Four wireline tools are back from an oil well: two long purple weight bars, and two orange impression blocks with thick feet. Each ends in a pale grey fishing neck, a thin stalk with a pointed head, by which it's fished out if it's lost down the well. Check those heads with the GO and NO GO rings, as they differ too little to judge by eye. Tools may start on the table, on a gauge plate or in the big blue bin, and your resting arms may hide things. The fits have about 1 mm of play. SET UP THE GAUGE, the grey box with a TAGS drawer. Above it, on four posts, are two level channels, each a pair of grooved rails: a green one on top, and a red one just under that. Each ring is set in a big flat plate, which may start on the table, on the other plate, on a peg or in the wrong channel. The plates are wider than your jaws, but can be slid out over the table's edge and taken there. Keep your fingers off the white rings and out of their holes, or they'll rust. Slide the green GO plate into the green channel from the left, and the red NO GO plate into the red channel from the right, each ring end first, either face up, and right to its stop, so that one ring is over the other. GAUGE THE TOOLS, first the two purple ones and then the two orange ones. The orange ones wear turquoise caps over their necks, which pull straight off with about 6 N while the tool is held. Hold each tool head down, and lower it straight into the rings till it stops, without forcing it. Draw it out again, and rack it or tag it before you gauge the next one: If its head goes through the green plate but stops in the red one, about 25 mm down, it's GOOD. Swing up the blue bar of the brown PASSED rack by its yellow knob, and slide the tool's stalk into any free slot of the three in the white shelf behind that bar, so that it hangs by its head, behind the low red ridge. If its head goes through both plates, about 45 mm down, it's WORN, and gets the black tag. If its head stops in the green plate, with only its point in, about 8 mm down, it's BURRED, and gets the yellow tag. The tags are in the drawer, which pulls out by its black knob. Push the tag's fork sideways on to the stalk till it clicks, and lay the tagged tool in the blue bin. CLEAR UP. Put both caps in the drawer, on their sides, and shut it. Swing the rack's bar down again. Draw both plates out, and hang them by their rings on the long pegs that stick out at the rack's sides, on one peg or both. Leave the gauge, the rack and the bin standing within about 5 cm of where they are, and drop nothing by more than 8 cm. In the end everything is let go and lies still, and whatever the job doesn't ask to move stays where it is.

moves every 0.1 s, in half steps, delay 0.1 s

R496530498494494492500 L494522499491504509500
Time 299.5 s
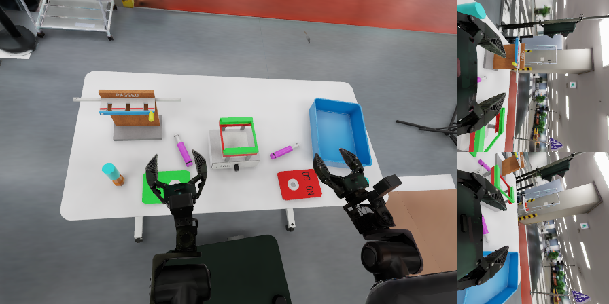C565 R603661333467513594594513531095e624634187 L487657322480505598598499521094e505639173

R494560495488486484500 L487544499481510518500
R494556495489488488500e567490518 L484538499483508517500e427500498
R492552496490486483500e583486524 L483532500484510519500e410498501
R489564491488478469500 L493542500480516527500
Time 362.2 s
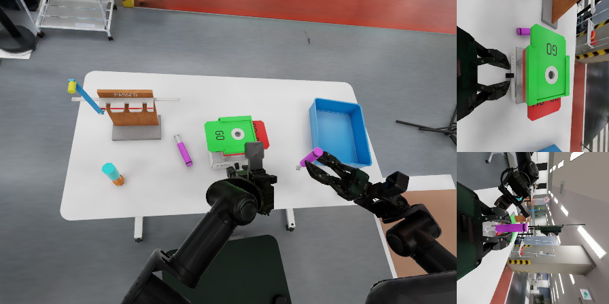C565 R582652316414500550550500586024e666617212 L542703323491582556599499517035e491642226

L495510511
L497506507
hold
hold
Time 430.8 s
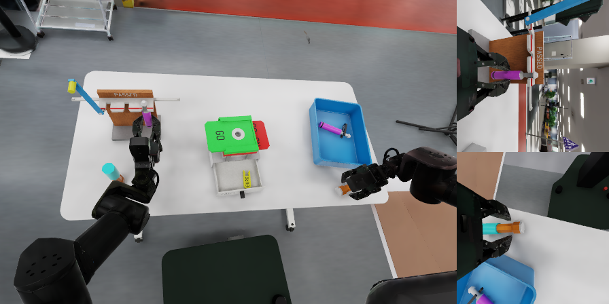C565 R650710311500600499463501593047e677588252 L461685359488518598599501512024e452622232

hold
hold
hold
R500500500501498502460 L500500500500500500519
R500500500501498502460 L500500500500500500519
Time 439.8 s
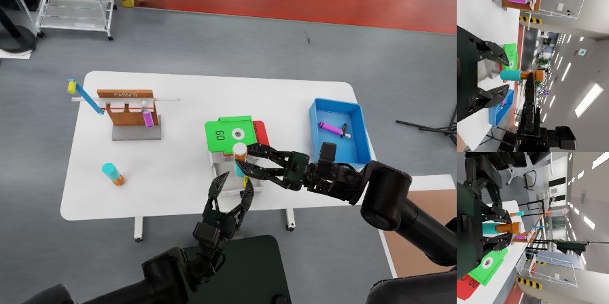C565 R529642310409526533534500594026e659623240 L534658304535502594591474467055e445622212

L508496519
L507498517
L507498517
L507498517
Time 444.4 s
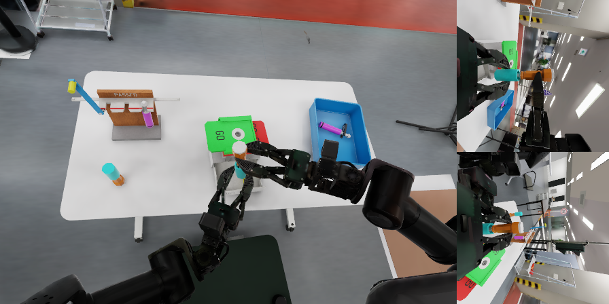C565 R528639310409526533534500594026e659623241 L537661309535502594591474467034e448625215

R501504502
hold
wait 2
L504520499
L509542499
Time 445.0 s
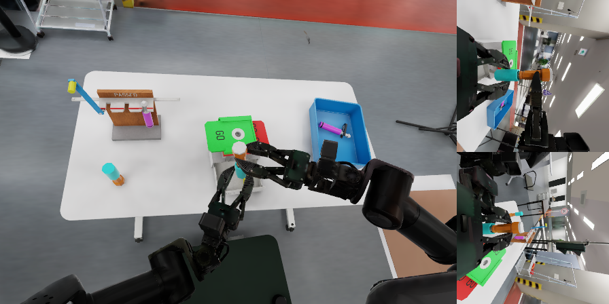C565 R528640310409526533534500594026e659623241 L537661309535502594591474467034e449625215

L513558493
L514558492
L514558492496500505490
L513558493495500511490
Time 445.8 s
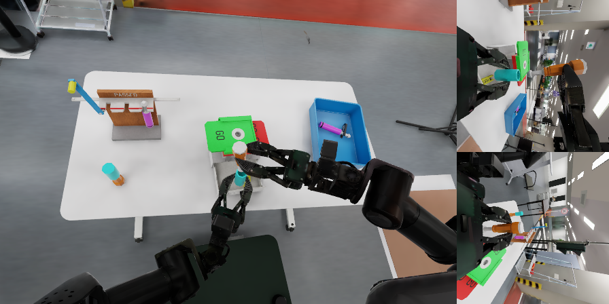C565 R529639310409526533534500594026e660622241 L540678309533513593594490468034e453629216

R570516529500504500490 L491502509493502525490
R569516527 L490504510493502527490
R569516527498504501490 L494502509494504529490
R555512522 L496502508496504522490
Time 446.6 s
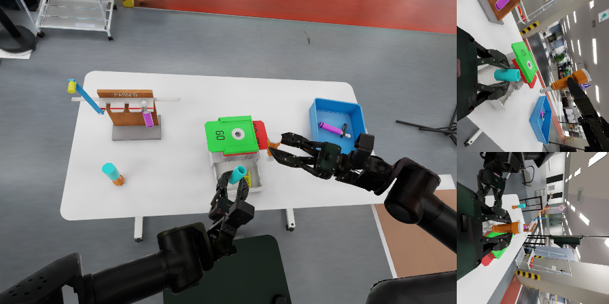C565 R553642321410523537538499592026e670612235 L537681311528535589590523463034e447621223

R546506516500504503490e508494480 L491510504492508533490
R555510522500506503490 L495500511491512536490
R551512520 L499496513493514535490e506490533
R546512516501504502490 L499496513493514535490e510492535
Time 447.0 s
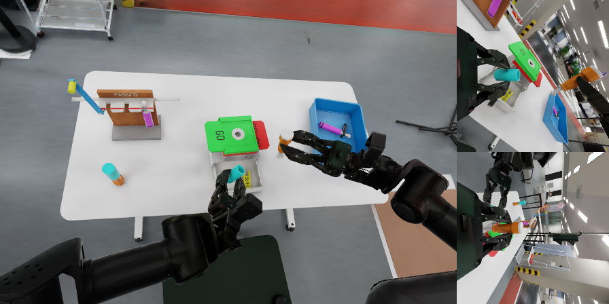C565 R562643324411521540540499591026e672611232 L535684312524547585579540455034e446618228

R542508517501506502490 L498498511492514533490
R536508513500506503490 L500496514492516533490
R534506513 L500496514492516533490
R530508511501504502490 L503494515490518531490
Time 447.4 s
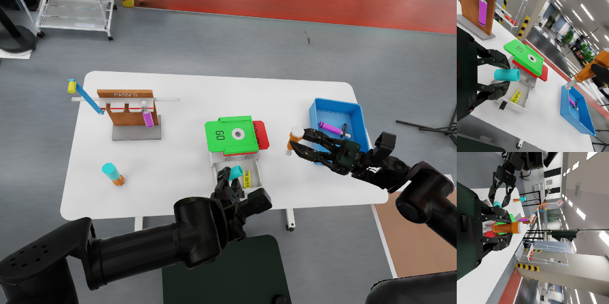C565 R569644328412519543544499590026e673609230 L533685312519559578562555443034e449616237

R528506512501504502490 L503496515490520531490
R526506509500504503490 L500496514492522530490
R524504510501506504490 L500500510489522530490
R520504508502504503490 L497500512490522531490
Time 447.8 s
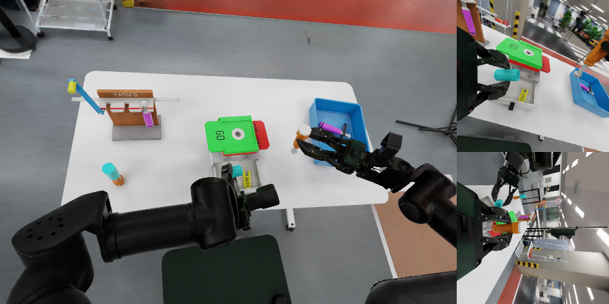C565 R575645330413517546546499589026e673609229 L533686314515570570539561431034e454612247

R519506506501504502490 L498498514490522531490
R517502507500504503490 L498498511489524530490
R516502506501504504490 L499496513490524527490
R515502504502504503490 L495496513491526529490
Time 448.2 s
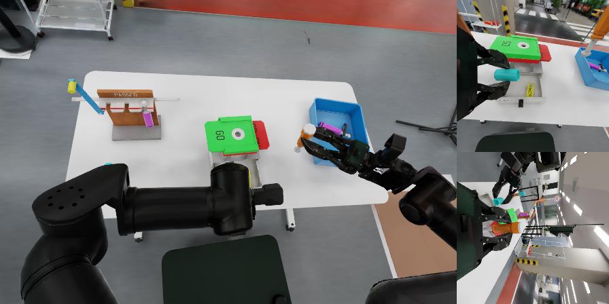C565 R579645332414515548549499587026e673610227 L532688314511579560514559420034e460604258

R512504503501504502490 L493498515489526530490
R507502503 L493498515488526528490e545412559
L494496516490528527490e547406552
L490492520490530527490
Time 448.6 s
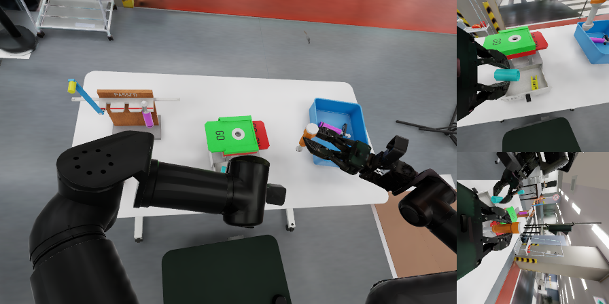C565 R580646332414514550550499586026e673610226 L532689314506587550488550414034e467590269

L490494517489530525490
L490494517490528524490
L492496516489528525490
L492498513486530522490
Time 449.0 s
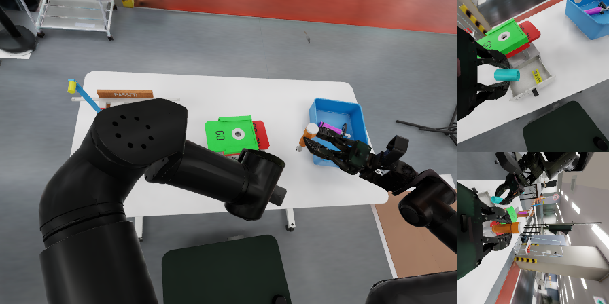C565 R580646332415514550550499586026e673610226 L531690315500592540462537415034e476575275

L490496514487532519490e525458507
L486498515487530519490e517472503
L489502508485528520490
L491502509484530519490
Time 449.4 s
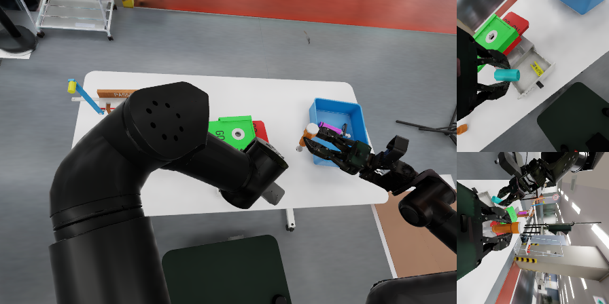C565 R580646332415514550550499586026e673610226 L530690316496596529440520423034e482566277

L492498513484530516490e508494501
L489498515484530516490e494506499
L492506506482528513490
L493506505481528511490
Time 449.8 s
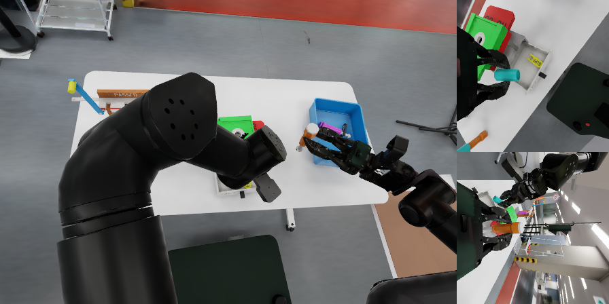C565 R580646332415514550550499586026e673610226 L529690317490598518421503438034e485564278

L493502507482530513490e501520502
L495500513484530512490e496532501
L500508503479528505490
L500508503479530505490
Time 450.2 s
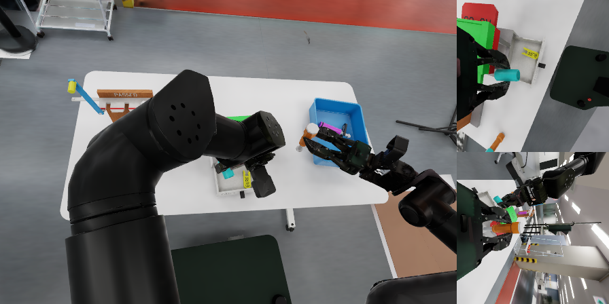C565 R580646332415514550550499586026e673610226 L528691317484599507409489459034e486568278

L499504508480530507490
L497514507483524507490e514560500
L497526507487520507490e510572497
L507540495492506499490
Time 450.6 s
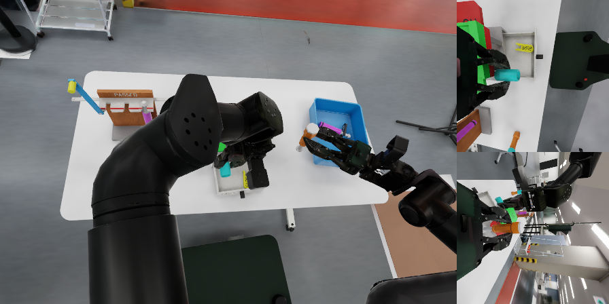C565 R580646332415514550550499586026e673610226 L527692319479598498404479482034e490574279

L507538495
L507532495
L502530496e493548490
L500528497e489552488
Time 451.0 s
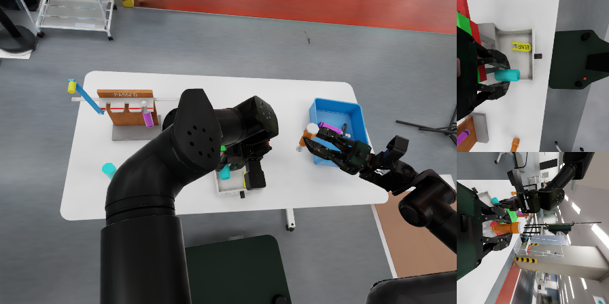C565 R580646332415514550550499586026e673610226 L528698318479598496404479484034e491582278

L504528495
L502516496
L503512498
L504514499e499530491
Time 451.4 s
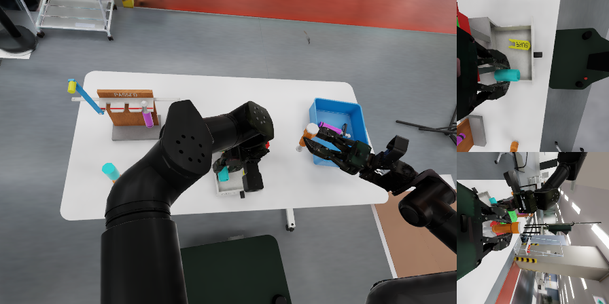C565 R580646332415514550550499586026e673610226 L527702318479598496404479483034e490589276

L503512498e496534491
L504516495
L502516496
L502510499
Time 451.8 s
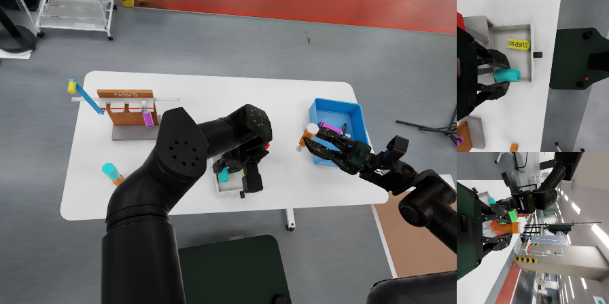C565 R580646332415514550550499586026e673610226 L527705318479598496404479483034e490593275

L503504498
hold
hold
R471502508501502502490 L502502499500500500514
R444506518500504503490 L502502499500500500508
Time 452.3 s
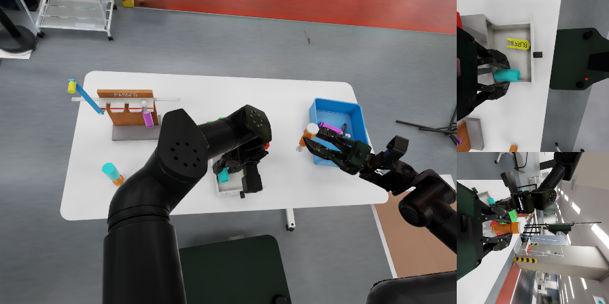C565 R580646333415514551551498586026e672611227 L527705318480598496404479483034e490593275

R436502514 L502502499500500500506
R436494516503500505490
R431498520503502505490 Le495518493
R450500513 Le494522492
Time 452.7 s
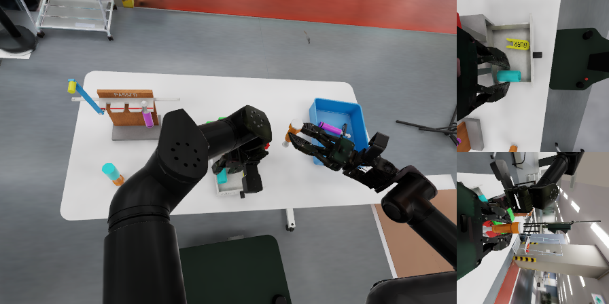C565 R568647336416512553553499585026e666618230 L528705318479598496404479484041e490594275

R463496510501502502490 L504472495
R464500511 L504442499
R454500508501500504490 L502420513
R472498505 L499446516
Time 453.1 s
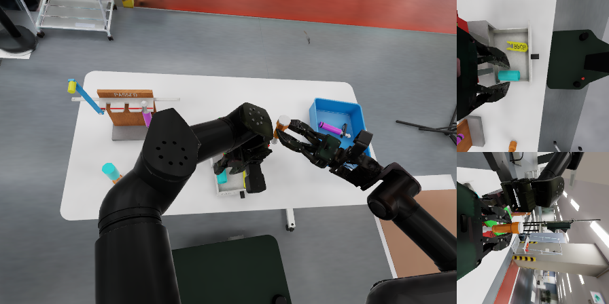C565 R560648339417511554554499584026e661623232 L529699316480598494404479483041e486593274

R469502508501502502490 L490454510503488493500e452500488
R458502513501504502490 L480446500500476486500e423502479
R449500512501504504490 L473446497499468478500
R454502511501504504490 L470452496500468480500
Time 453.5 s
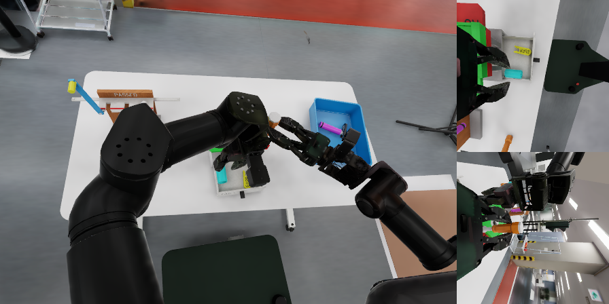C565 R553648341418509556557499583026e656628234 L528689316488599491405486473041e476590273

R458502510501502504490 L470454499500466480500
R460502509502502503490 L473456500500466480500
R465500510502504503490e464522501 L472458503500466480500
R467500506501504504490e466520500 L473462500500466480500
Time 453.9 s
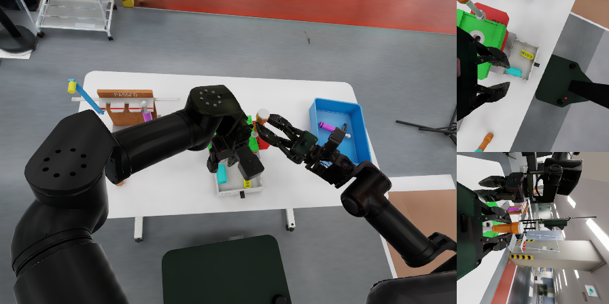C565 R545649343419506559559499581026e649632236 L524681313506599489413500450041e461589266

R473502507501504504490 L472466503500466480500
R476502507502504503490 L474466501500468480500
R475500506502504503490 L473468504500468480500
R476500505501502504490 L473470504500466480500
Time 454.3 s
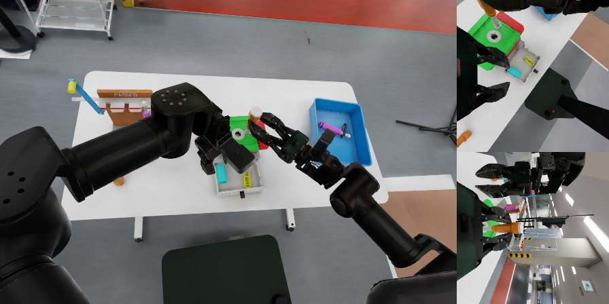C565 R541649345421503562562500579026e643635236 L522675312525596490429512431041e450588257

R480500502501502504490 L473472507500466480500e455514444
R482500503502504503490 L473472507500466480500e459514446
R482500503502504503490 L476476507500466480500
R482500503502502503490 L473478507500466483500
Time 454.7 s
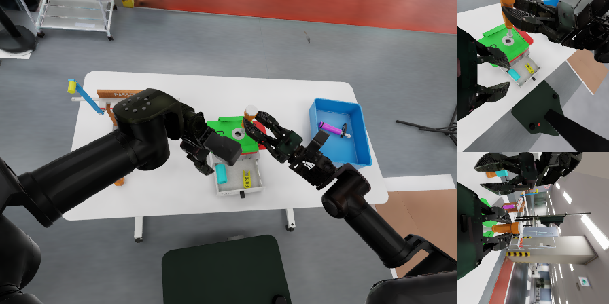C565 R537649346423501564564500577026e639637236 L519670312542591497451520415041e441590248

R488500501 L474478509500468483500
R494500499 L475478510499468481500
L477480512499466481500
L475482513500466483500
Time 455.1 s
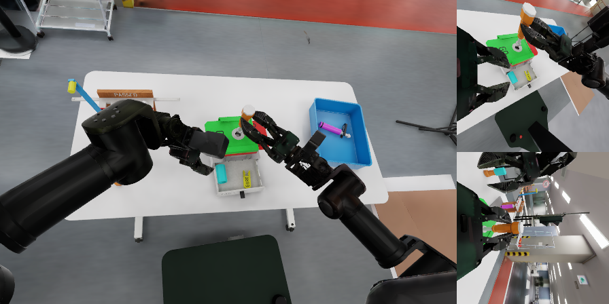C565 R536649346424499564564500576026e637638236 L518666314555583507477524406041e436590239

L475484510500468483500
L477484512500468483500
L478486511500468483500
L479488512500468480500
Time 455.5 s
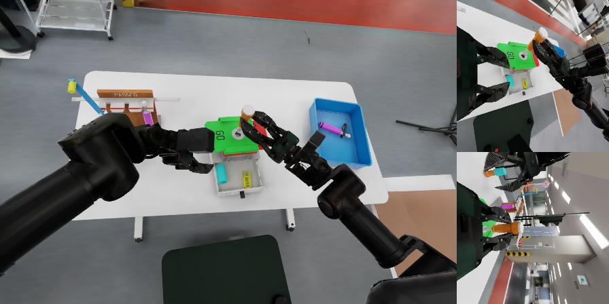C565 R535649346423499564564500577026e637638236 L516663316564574521505523403041e432590231

L479490512500468480500
L480490510500470483500
L484488509500470483500
L485490510500470483500
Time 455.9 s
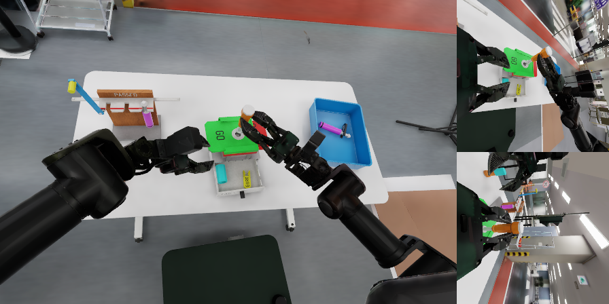C565 R535649346423499564564500577026e637638236 L514661318568564536532519407041e429591224

L484492509499470481500
L487490509500470480500e494510465
L487490509502470482500e496512466
L490494507500470480500
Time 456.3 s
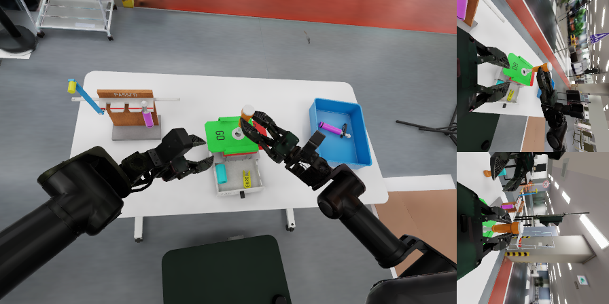C565 R535649346423499564564500577026e637638236 L513660320566554552556510418041e428592218

L490494507499470481500
L490492507499470481500
L493488505503484490500
L496492501
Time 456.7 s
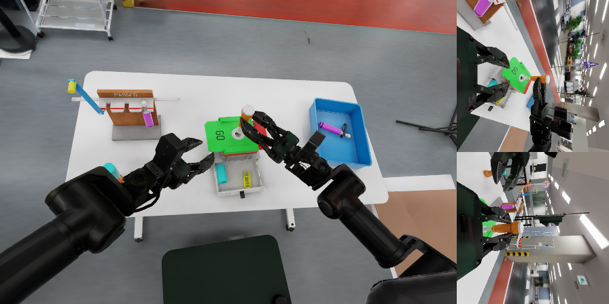C565 R535649346423499564564500577026e637638236 L512660321560547565574499433041e428593214

L496488505506502501500
L495486506506502501500
L495488506505502504500
L495492503
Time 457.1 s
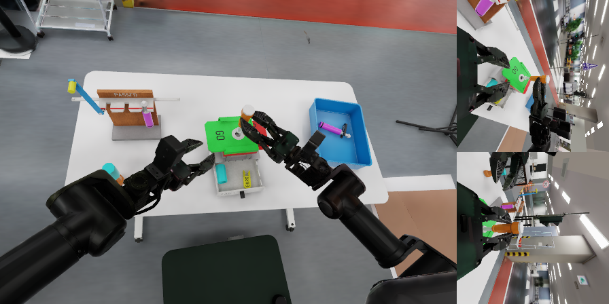C565 R535649346423499564564500577026e637638236 L512660321560546566574499433041e428594214

L498494501
hold
hold
hold
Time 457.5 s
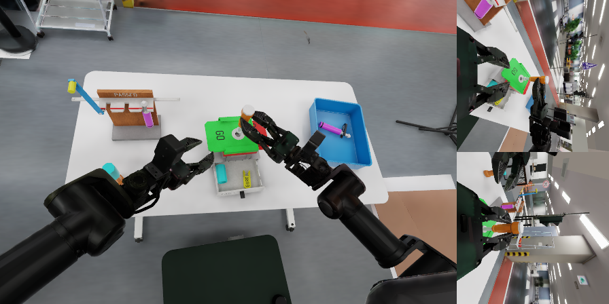C565 R535649346423499564564500577026e637638236 L511659322559546566574500433041e428593213

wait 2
R501510502
R503520500
R502518499
R499516498
R499516498
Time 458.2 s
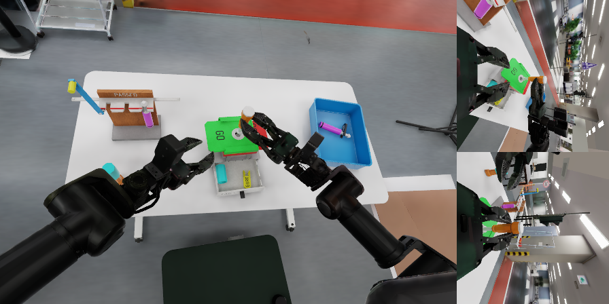C565 R536652347424499564564500576026e636638236 L511659322559546566574501433041e428593213

R499520498
R499518498
R499516498
R499516498
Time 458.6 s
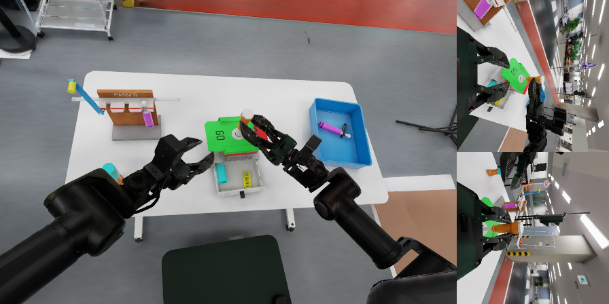C565 R536655346424499564564500576026e635638236 L511659322559546566574501433041e428593213

R498512501
R498508501
R500506500
R500506500
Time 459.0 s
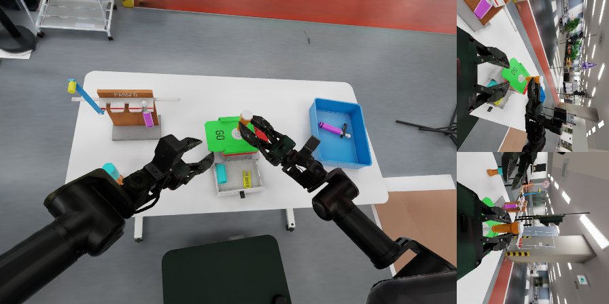C565 R536656347423498564564500577026e635639236 L511659322559546566574501433041e428594214

R500506500
R502506499
R502506499
R500506500
R500506500
R502504499
R502504499
R502504499
R502504499
R502504499
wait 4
R502474499 L522520497503514508500
R503444498 L546540492506528515500
R502446499 L538528495504520509500
R524456485505500504490 L529520496503514508500
R548474471 L529524496504518512500
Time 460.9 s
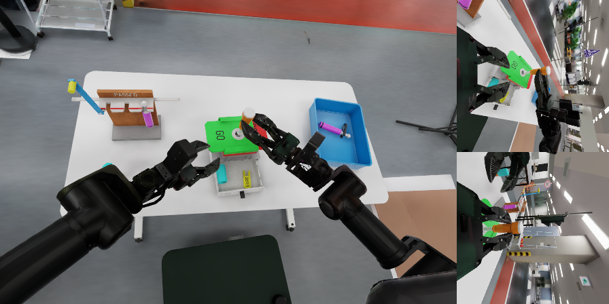C565 R537652345423501564564501577026e639637235 L517664320564549559564509423041e430597217

R562478463 L538528495504522512500
R535480477 L524514500503512505500
R535482477 L525516497503514508500
R547476469505500507490 L530526494505522514500
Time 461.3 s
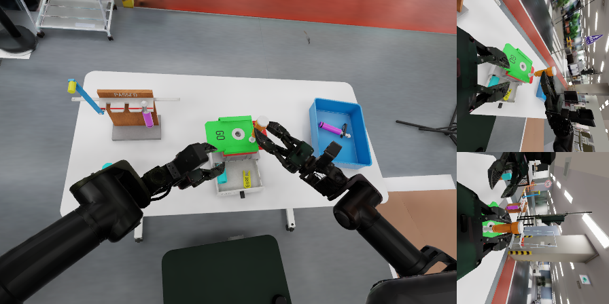C565 R547652339423502564564501577026e647634229 L522669319567553552553515416041e432600221

R549480472 L534522496504520512500
R547484469 L534522496505524514500
R554480466 L538526495507530517500
R537482479 L527516500504518509500
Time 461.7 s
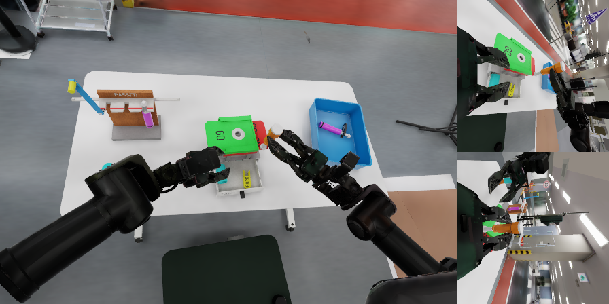C565 R557651333424501564564501576026e654630223 L528674317569558542535524409041e435602226

R532484480 L526516499505520511500
R539476475 L530526494507528517500
R545482473e522478465 L538524495508532519500
R540482474e518480467 L537520496508534519500
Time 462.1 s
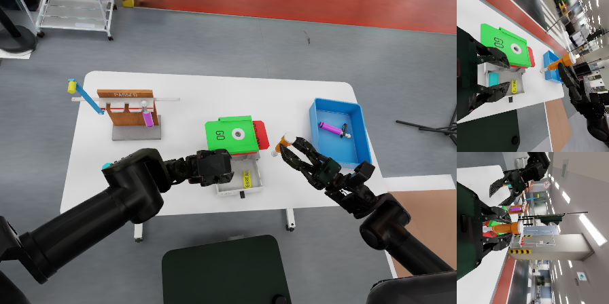C565 R566651327423501564564501577026e660625217 L533680316569565532515530406041e438604233

R538482478 L535518497507534520500
R535482480 L532518500507534520500e531510540
R529482482 L532516500508534519500e532510538
R526482484 L530514498507532517500
